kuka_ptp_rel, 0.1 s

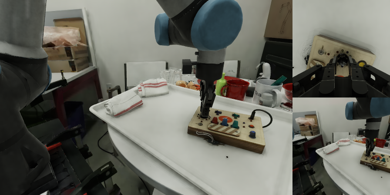R joints -211 -68 118 -141 -90 202, 505 -150 67, 0 0 -100, 80 60 0, 21. Camera 80 -363 313, 59 70 -40, 75 -66 -6

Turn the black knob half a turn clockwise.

PTP_REL {A1 -0.01, A2 -0.08, A3 0.05, A4 0.10, A5 0.01, A6 -0.69}
GRIP(0.2)
